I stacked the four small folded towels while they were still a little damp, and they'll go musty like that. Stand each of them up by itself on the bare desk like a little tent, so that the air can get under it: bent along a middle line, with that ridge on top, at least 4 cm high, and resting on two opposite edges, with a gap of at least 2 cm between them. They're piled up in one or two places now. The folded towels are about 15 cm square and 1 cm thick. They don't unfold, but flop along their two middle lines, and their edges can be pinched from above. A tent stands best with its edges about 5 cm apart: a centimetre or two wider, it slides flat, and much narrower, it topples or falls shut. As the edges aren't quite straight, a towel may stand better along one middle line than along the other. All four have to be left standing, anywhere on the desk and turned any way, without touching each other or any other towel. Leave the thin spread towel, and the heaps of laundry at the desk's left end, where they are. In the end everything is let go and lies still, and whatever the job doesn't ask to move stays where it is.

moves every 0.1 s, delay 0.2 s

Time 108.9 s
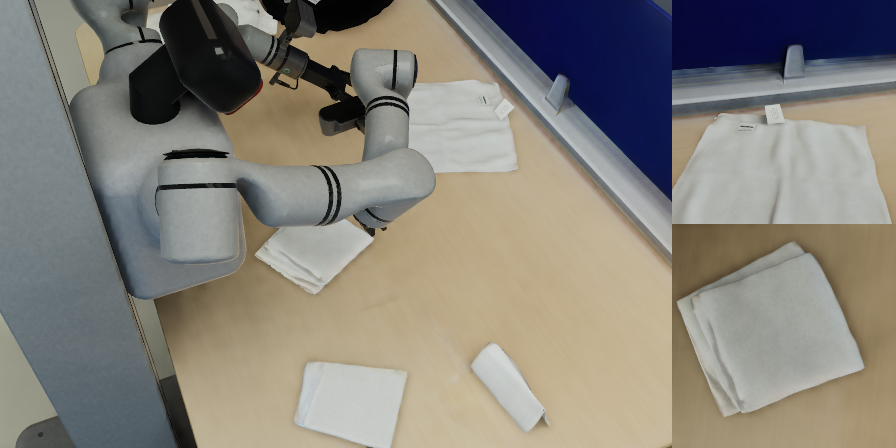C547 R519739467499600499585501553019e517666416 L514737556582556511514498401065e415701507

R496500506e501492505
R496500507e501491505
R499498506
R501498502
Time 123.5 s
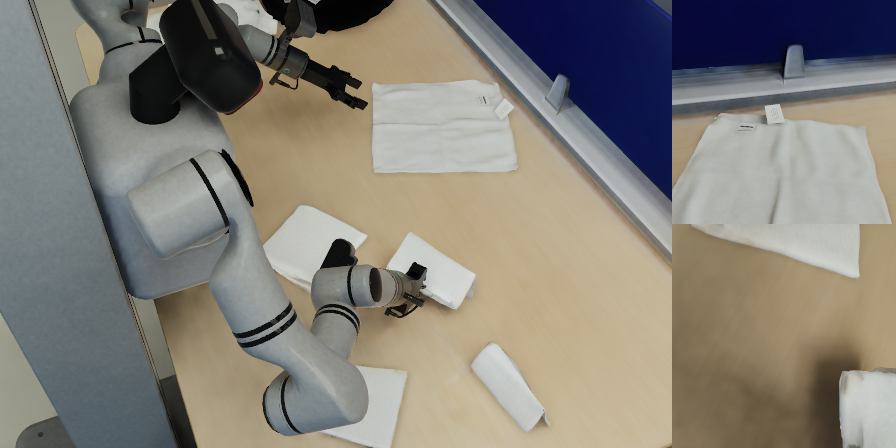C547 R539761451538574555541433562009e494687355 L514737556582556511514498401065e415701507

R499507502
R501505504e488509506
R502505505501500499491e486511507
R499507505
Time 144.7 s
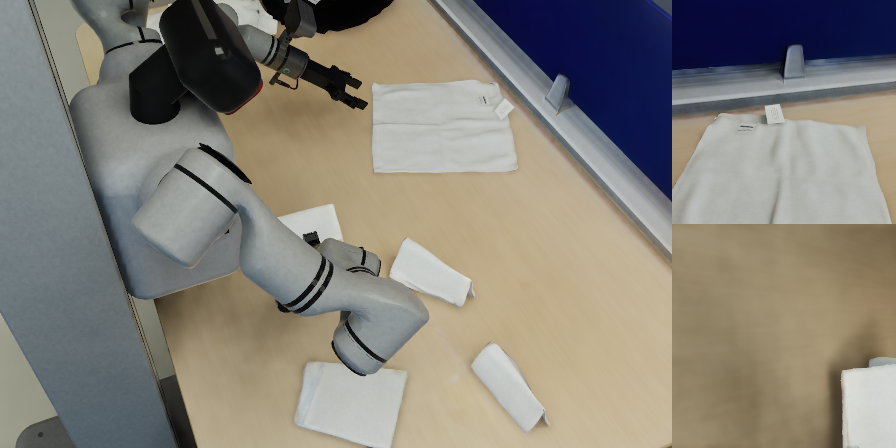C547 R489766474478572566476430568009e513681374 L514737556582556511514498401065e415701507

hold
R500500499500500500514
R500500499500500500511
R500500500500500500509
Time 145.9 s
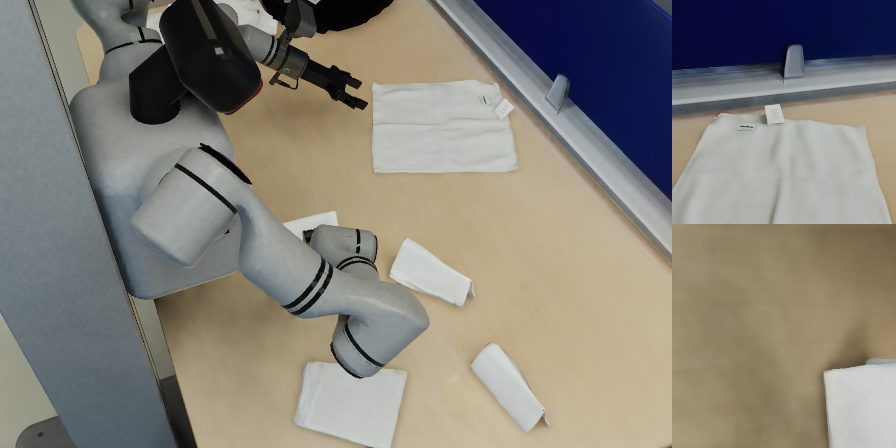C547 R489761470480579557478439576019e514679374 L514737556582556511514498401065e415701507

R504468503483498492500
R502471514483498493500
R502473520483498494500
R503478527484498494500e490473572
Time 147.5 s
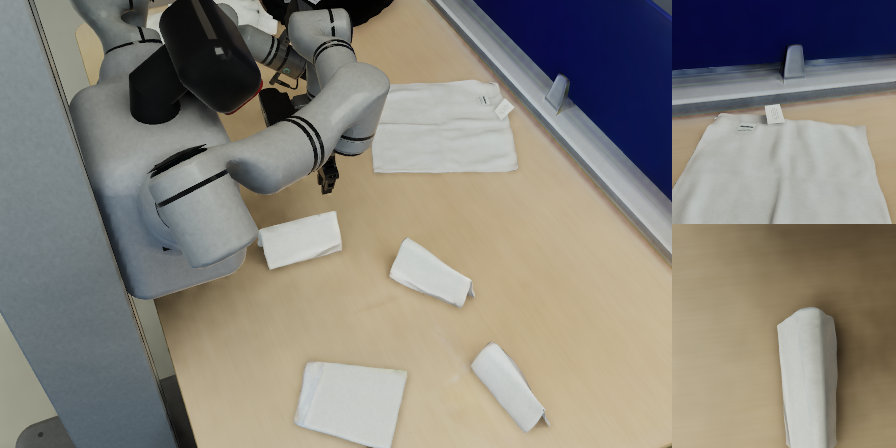C547 R496736489499600502469498595019e506651436 L514737556582556511514498401065e415701507

R501500505
R498501501
hold
hold
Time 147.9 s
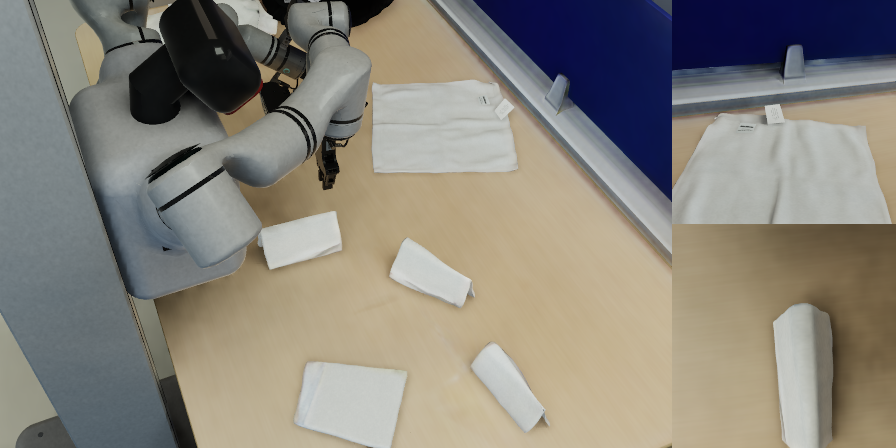C547 R496736491500600500469500595019e502648439 L514737556582556511514498401065e415701507

hold
R506500487500503500500
R513501473500506500500
R521501466500507500500
R521500467500507500500
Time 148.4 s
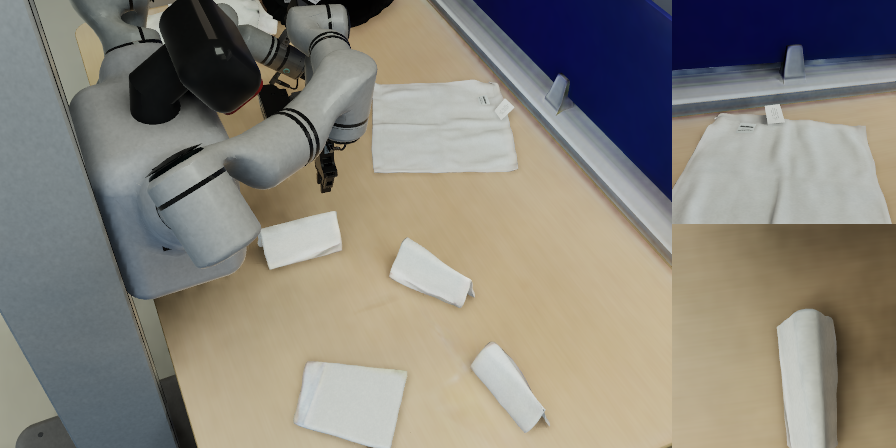C547 R497736488500600500471500596019e505649436 L514737556582556511514498401065e415701507

R520500467500507499500
R520501467500507499500
R514501480500504500500
R514501480500505500500
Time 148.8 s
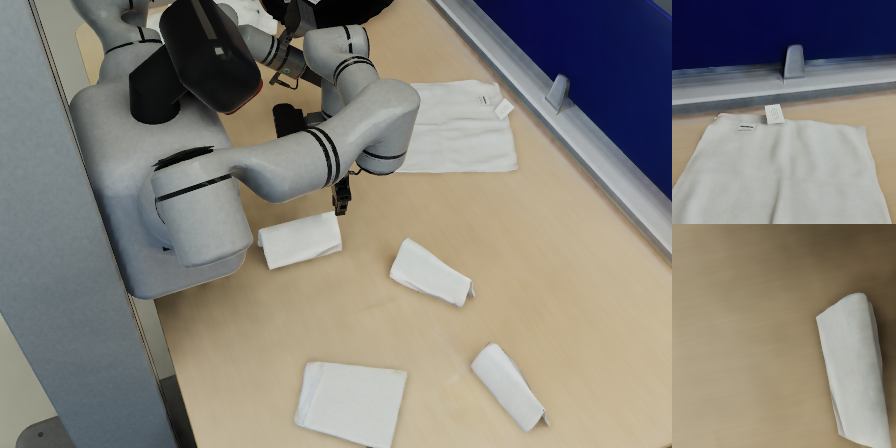C547 R503737475500600500480500598019e517651425 L514737556582556511514498401065e415701507

R515501473501506500500
R520501466500507499500
R520501466500508499500
R519501466500508500500
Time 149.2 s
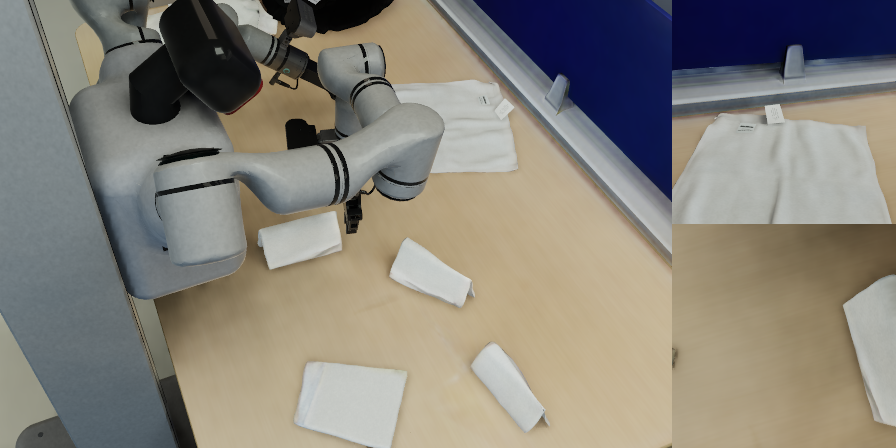C547 R509737465500600500487500599019e522652414 L514737556582556511514498401065e415701507

R520501465500508500500
R513501479500505500500
R512501479500505500500
R514501473500506500500
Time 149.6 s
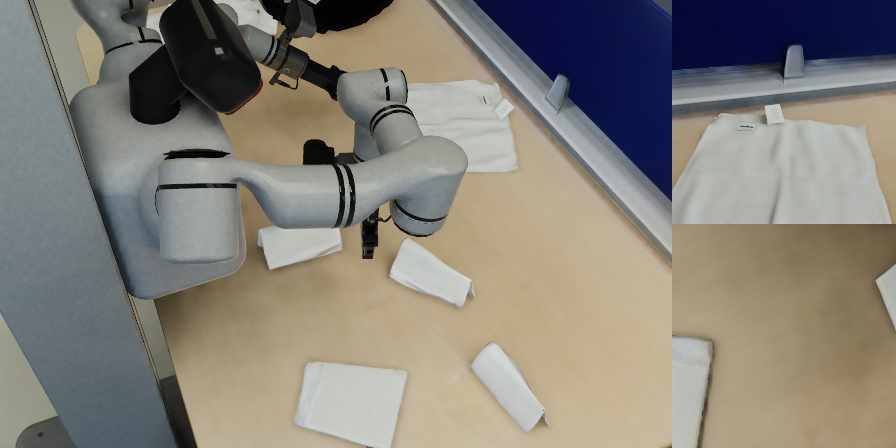C547 R515737452500600500497500600019e527652401 L514737556582556511514498401065e415701507

R519501465500507499500
R518501466500507499500e501504462
R519501466500508500500e499504463
R518502465500508500500
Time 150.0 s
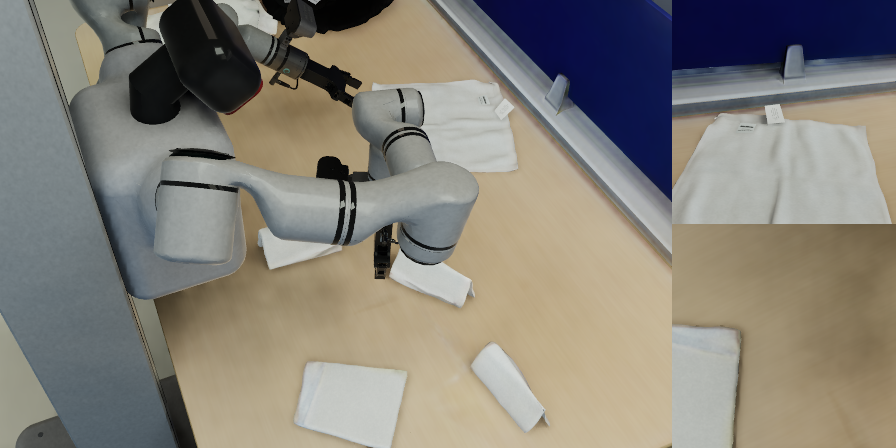C547 R521738441500600500504500600019e528652390 L514737556582556511514498401065e415701507

R511501478500505500500
R511501478500505500500
R514501473501506500500
R516501467500507499500
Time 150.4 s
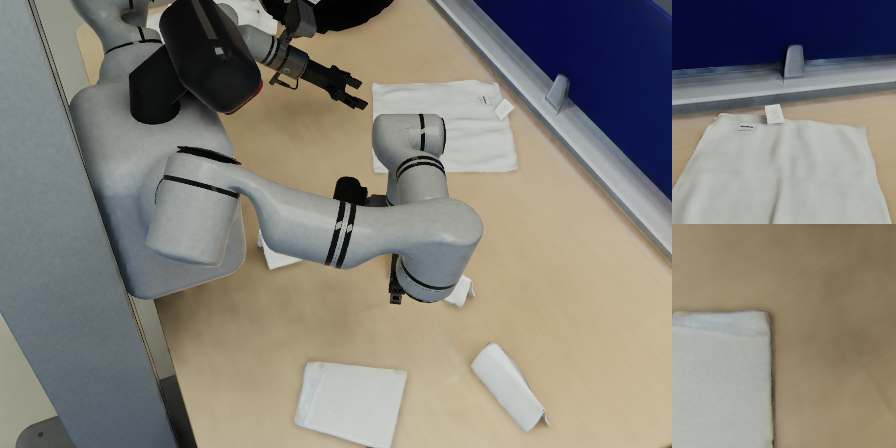C547 R526738430500600500513500599019e528652378 L514737556582556511514498401065e415701507

R510500479500505499500
R509500483500503500500
R509500484500503500500
R509501482499505500500
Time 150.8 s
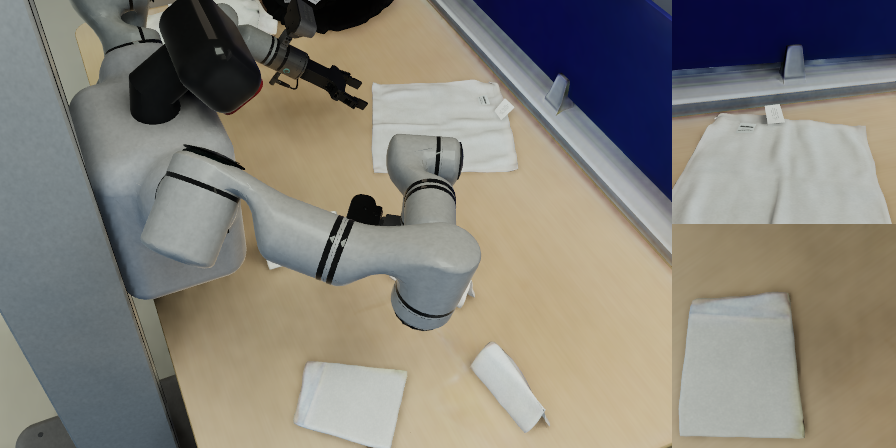C547 R531739421500600500519500598019e526651368 L514737556582556511514498401065e415701507

R507501487500503500500
R506500489500503500500
R505500491
R505500492
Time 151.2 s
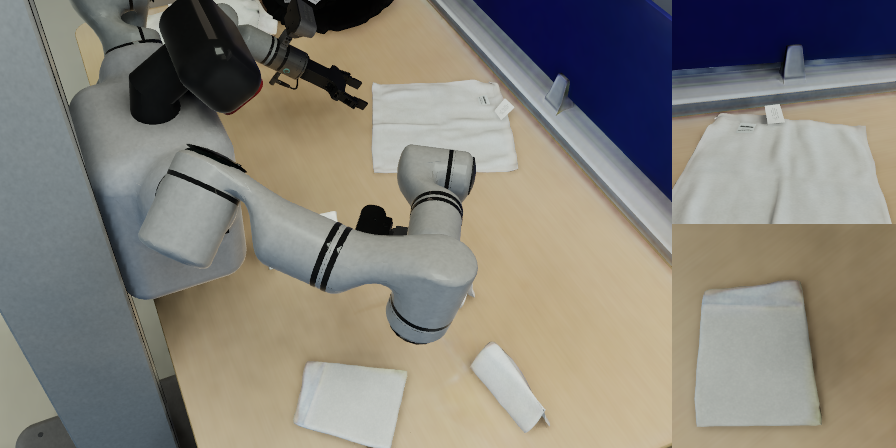C547 R534739415500600499523501597019e524650364 L514737556582556511514498401065e415701507

R504500493500502499500
R504500493
R504500493501502500500
R503500495
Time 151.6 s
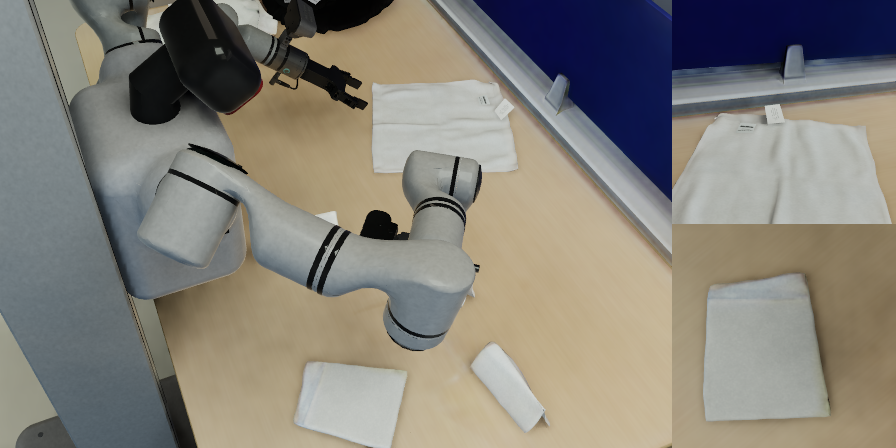C547 R535739412500600499525501597019e524650362 L514737556582556511514498401065e415701507

R502500497
hold
hold
hold
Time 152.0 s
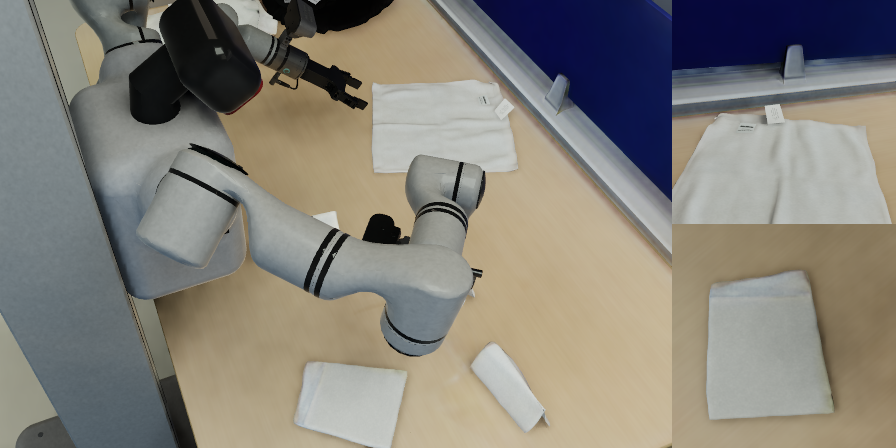C547 R536739411500600500527500596019e522650360 L514737556582556511514498401065e415701507

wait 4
R491508491500500500508
R481517484500500500508
R474521478499500500506
R483514486
R484514486
R481517484
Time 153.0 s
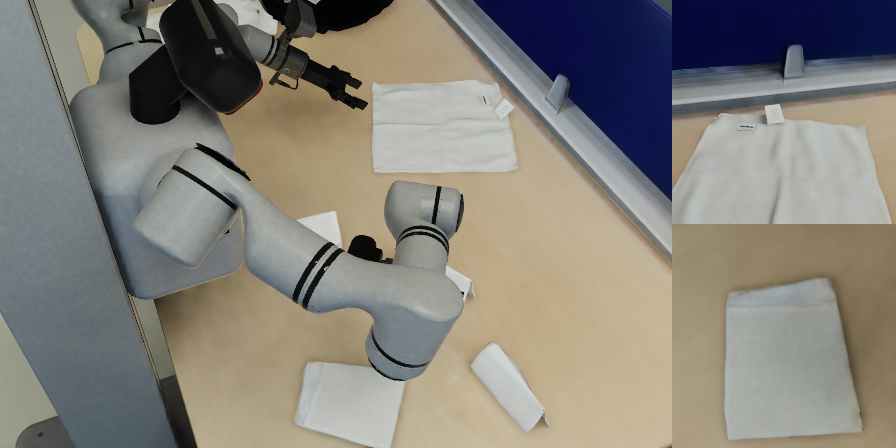C547 R529745405500600500527500596027e519652354 L514737556582556511514498401065e415701507

R474521479499501501500
R483514486
R483513487
R479517485
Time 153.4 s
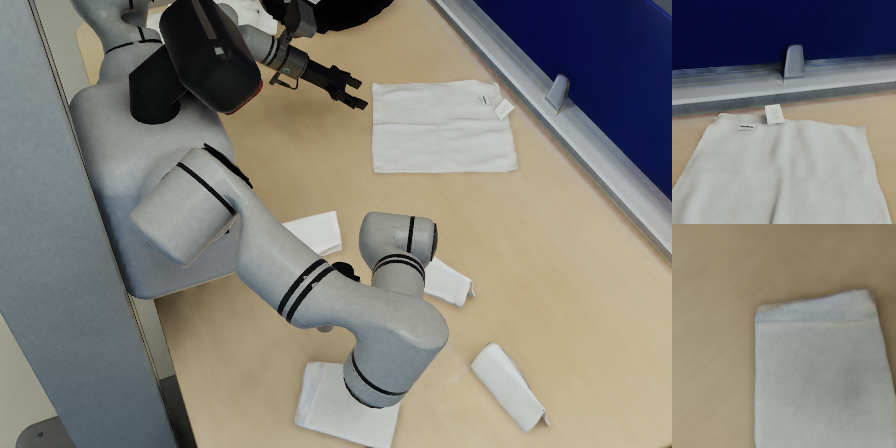C547 R522752398500600499528501596027e514655348 L514737556582556511514498401065e415701507

R475520481
R482514488
R485511491e484510490
R486511492501501500500e484509490
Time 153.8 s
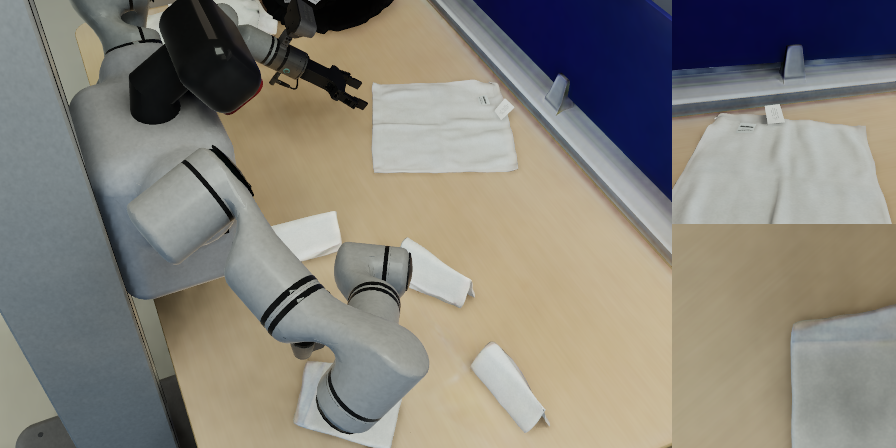C547 R514758392500600499528501596027e508658343 L514737556582556511514498401065e415701507

R485510491
R488508495
R491506496
R492505497
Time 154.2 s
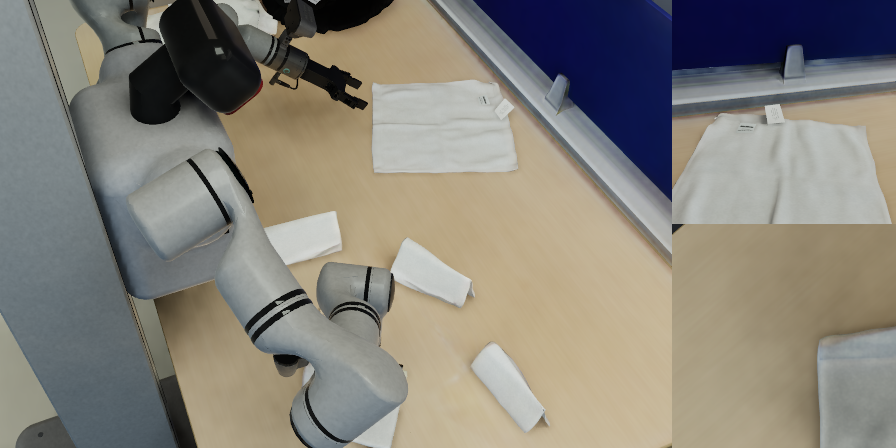C547 R510762388500600499529501596027e503660340 L514737556582556511514498401065e415701507

R493504498
R493504498
R493504499
R493504499
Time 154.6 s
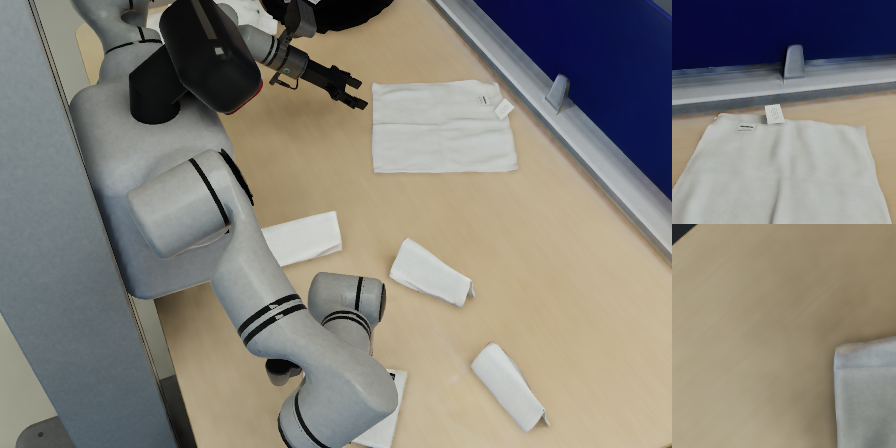C547 R507764385500600499529501596027e500661338 L514737556582556511514498401065e415701507

R495503500
R496502501
R498501502
R498500502
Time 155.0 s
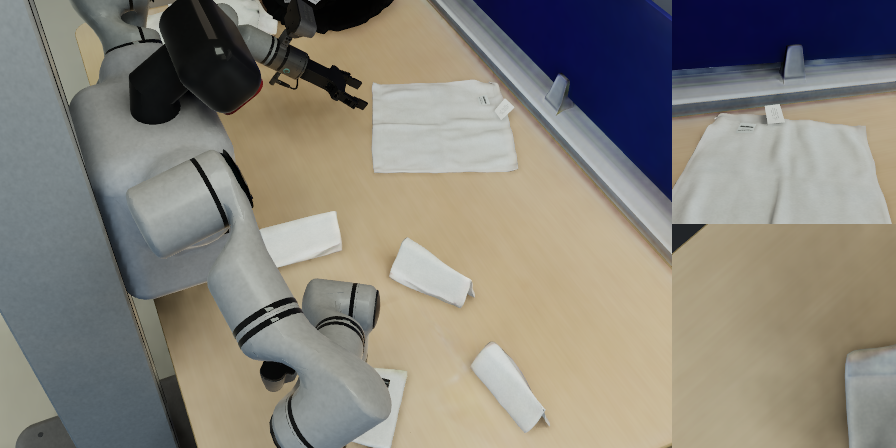C547 R506765384500600499529501596027e499662337 L514737556582556511514498401065e415701507

R498500502
R498500502
R499500502
hold
hold
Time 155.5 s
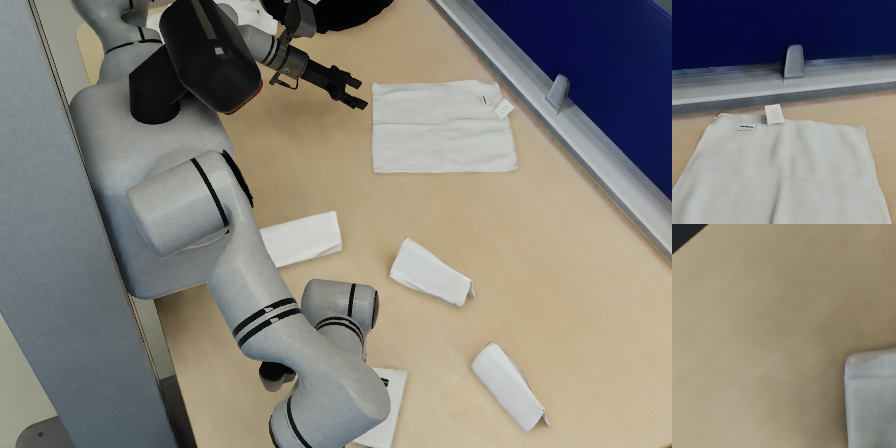C547 R505766385500600499529500596027e498662337 L514737556582556511514498401065e415701507

hold
R499502501
R498505502
R499505501
R500505499
R501506499
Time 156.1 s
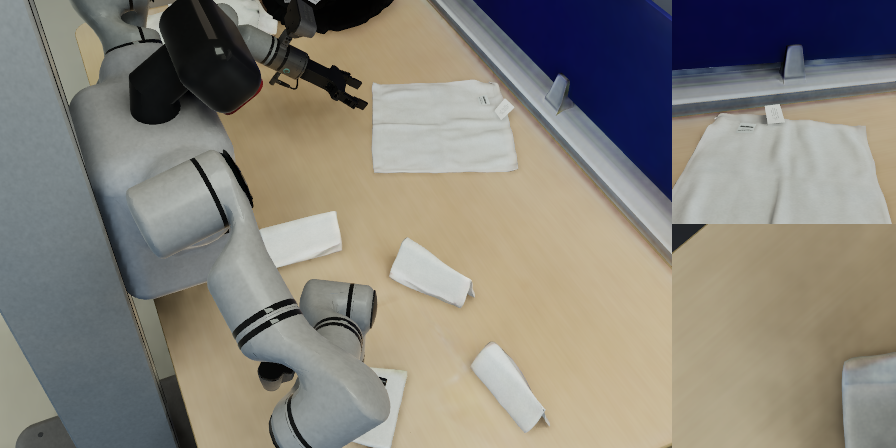C547 R505767386500600500528500596027e498663338 L514737556582556511514498401065e415701507

R500506499
R500505500
R500504499
R501504500
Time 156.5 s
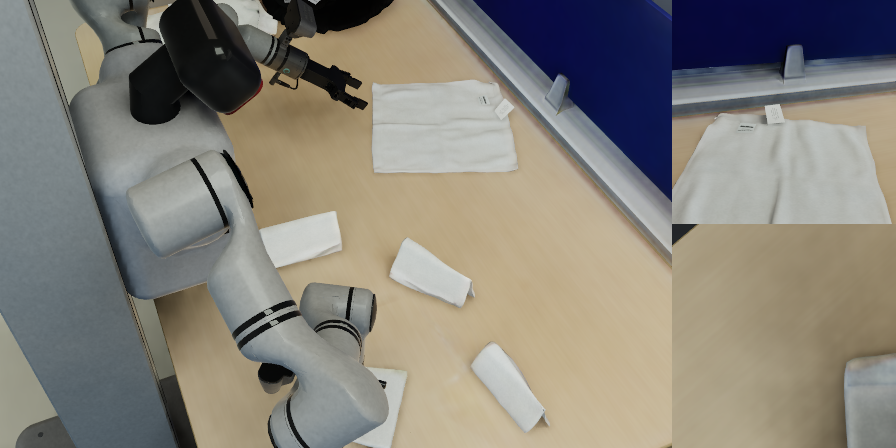C547 R504768385500600500529500596027e498664338 L514737556582556511514498401065e415701507

R500500500
R500500500
hold
hold
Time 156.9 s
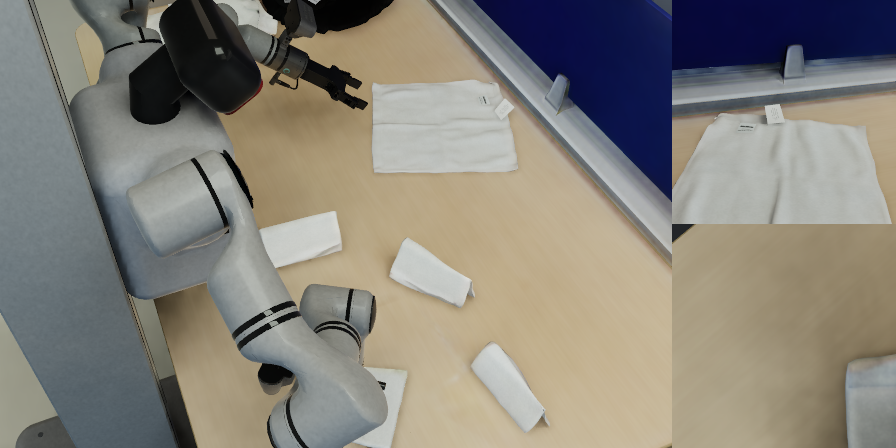C547 R504769386500600500529500596027e498665338 L514737556582556511514498401065e415701507

R501502499
R501503499
R500502499500500500472
R500502499500500500472
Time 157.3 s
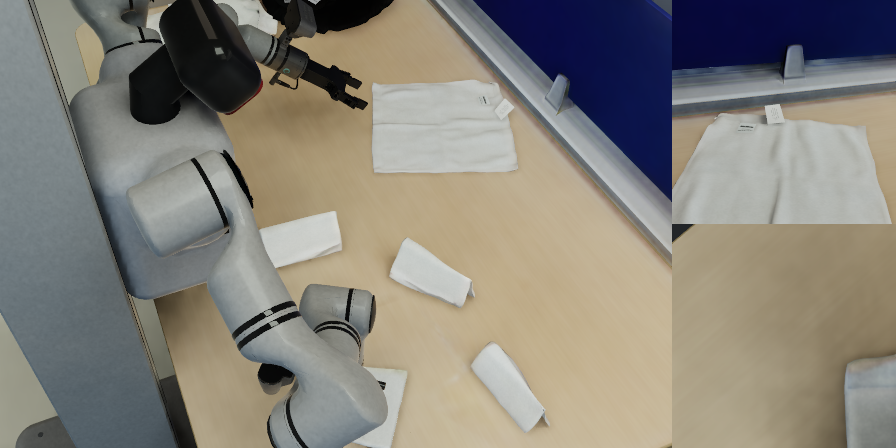C547 R504769386500600500529500596027e498665338 L514737556582556511514498401065e415701507

R500501498500500500484
R501501500500500500491
R501500499500500500491
R500500500500500500491
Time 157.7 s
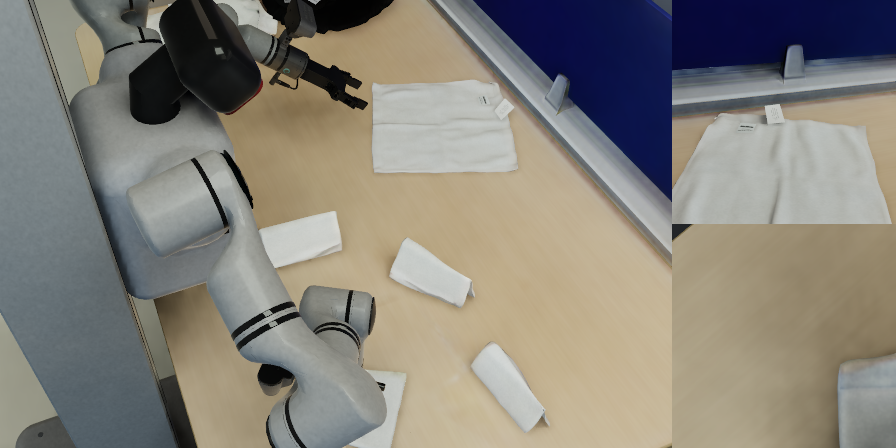C547 R504770386500600500529500596009e498665338 L514737556582556511514498401065e415701507

hold
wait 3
R502483503500499500491
R503467506500498500491
R508460507499497500491
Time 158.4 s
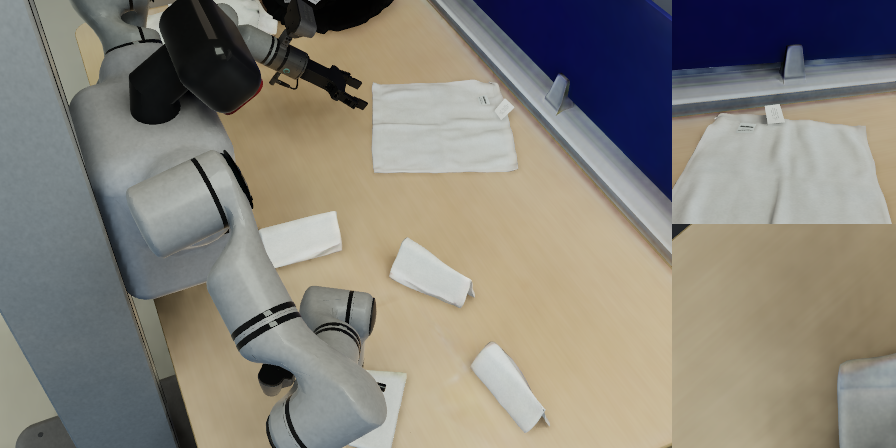C547 R504769386500600500529500596009e498664338 L514737556582556511514498401065e415701507

R510460505499497500491
R515456507
R517452507
R521450510
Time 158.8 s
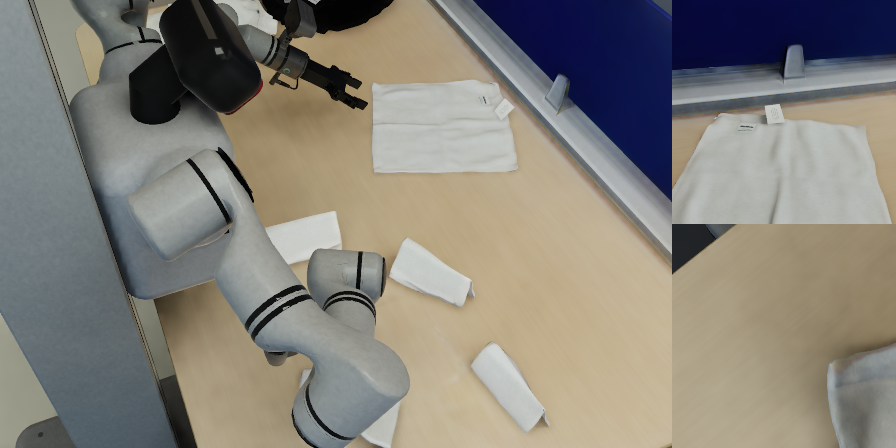C547 R507753389499600500526500597009e504655339 L514737556582556511514498401065e415701507

R523451510
R524462511e513479511
R523473511e512489512
R515496516501500499491
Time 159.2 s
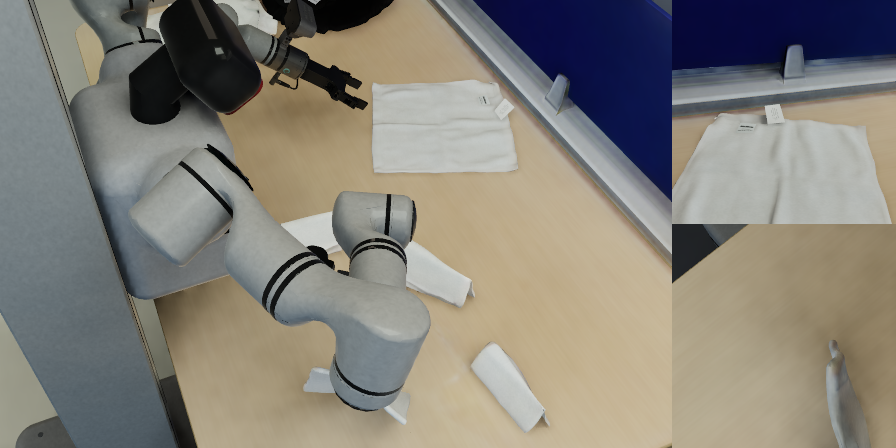C547 R515734394499600500525500597009e511642342 L514737556582556511514498401065e415701507

R511513520504500499491
R505524523505499499491
R503526523504500499491
R501524522504500500491
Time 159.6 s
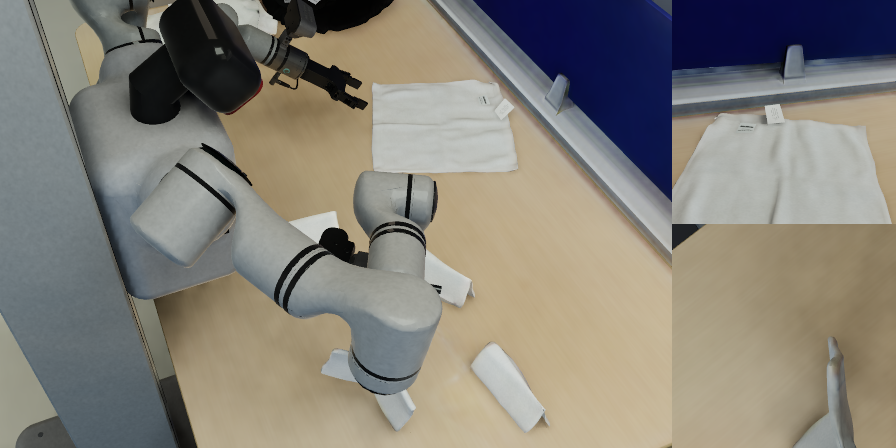C547 R521733400501600502525497597009e515644346 L514737556582556511514498401065e415701507

R503519520504499500491
R503515516504499499491
R502512514503500499491
R502509511
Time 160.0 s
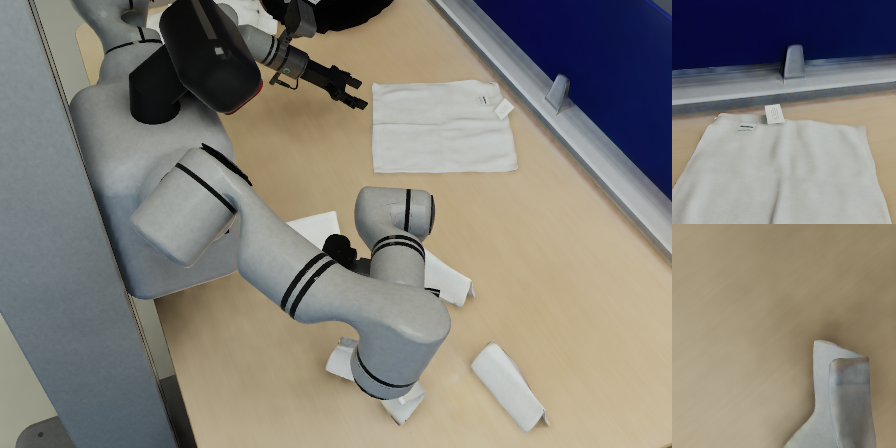C547 R522742408502600508525492597009e516652350 L514737556582556511514498401065e415701507

R502507510502500500491
R502505508
R501505506502500500491
R501505506
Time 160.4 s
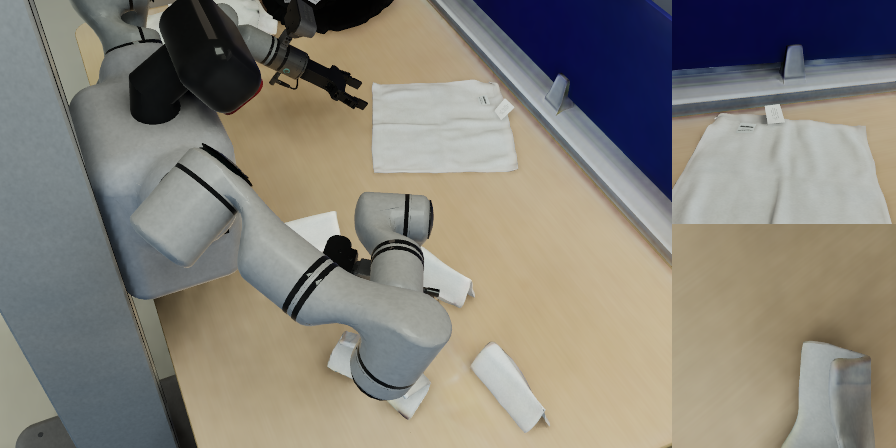C547 R523745412503599510525489596009e516656351 L514737556582556511514498401065e415701507

R501506505
R501505506502500500491
R501503505
R501502502
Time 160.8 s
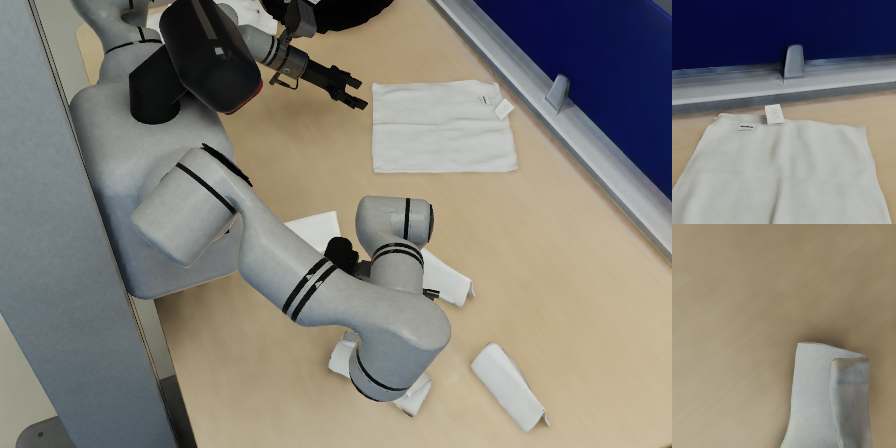C547 R523747414503599512525488596009e516658352 L514737556582556511514498401065e415701507

hold
hold
hold
R499483496503503498491
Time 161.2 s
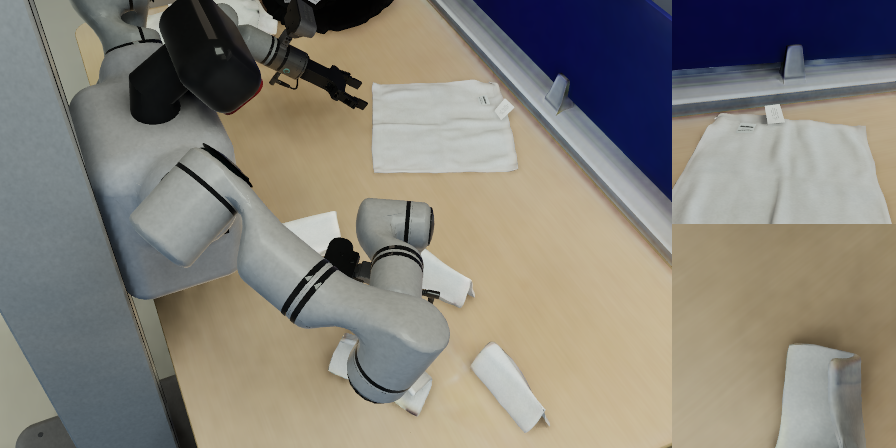C547 R524748414503599513525487596009e515658351 L514737556582556511514498401065e415701507

R499466490506506497491
R497471479507507497491
R496482473507508497491
R491496468510505497491
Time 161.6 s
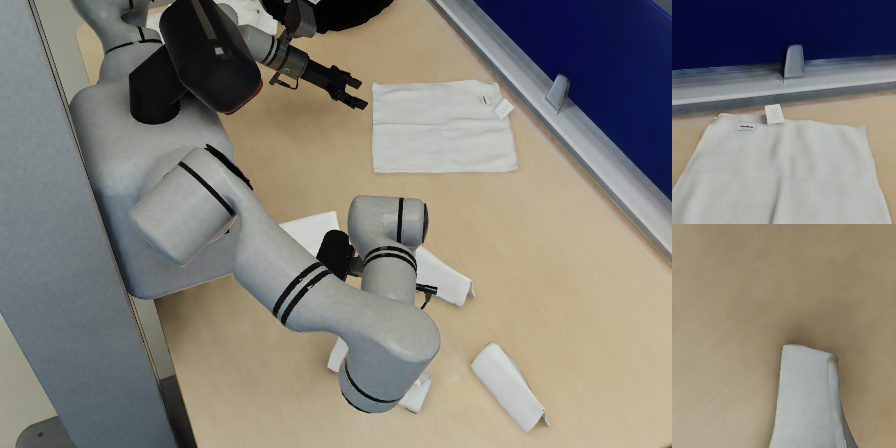C547 R523740413507598520529479593009e511653345 L514737556582556511514498401065e415701507

R490504469511502496491
R489508469509503497491
R492508479508502497491
R495510483506502498491
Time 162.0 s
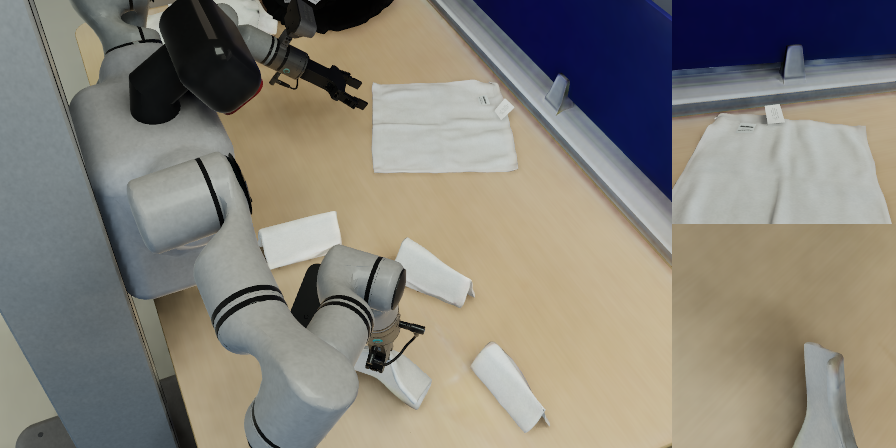C547 R520738403513593534531464588009e491645329 L514737556582556511514498401065e415701507

R496510487505502499491
R497508490504502499491
R497506492503502499491
R498505493503501500491
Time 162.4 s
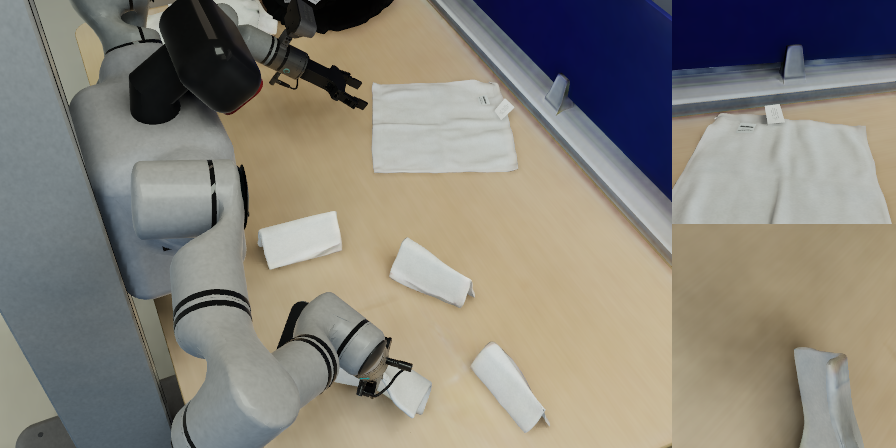C547 R518741398516589542530455584009e479641325 L514737556582556511514498401065e415701507

R498505494503501500491
R499504494503501499491e488503498
R497504494503501499491e487504498
R498503496502502501491
